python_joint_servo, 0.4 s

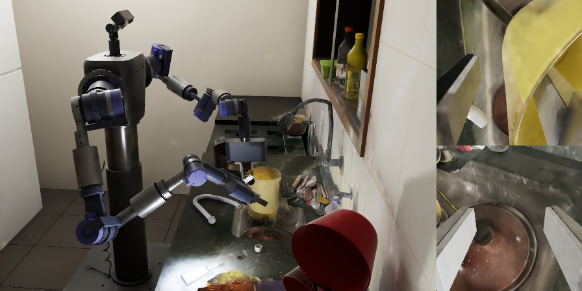R joints 99 -61 -75 -111 44 70 -10, 558 -355 124, 73 37 -58, 46 -89 0, 46. L joints 13 114 -24 -35 -56 93 -159, 500 -91 86, 7 2 -100, 100 -1 7, 32. Camera 557 -1774 842, -10 93 -34, 99 10 0
right.servo_j([1.723, -1.057, -1.316, -1.943, 0.771, 1.225, -0.182])
right.gripper.move(0.046)
left.servo_j([0.233, 1.982, -0.414, -0.606, -0.971, 1.630, -2.779])
left.gripper.move(0.032)

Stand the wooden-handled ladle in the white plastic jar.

right.servo_j([1.728, -1.058, -1.318, -1.949, 0.767, 1.233, -0.176])
right.gripper.move(0.045)
left.servo_j([0.215, 1.971, -0.427, -0.645, -0.979, 1.657, -2.784])
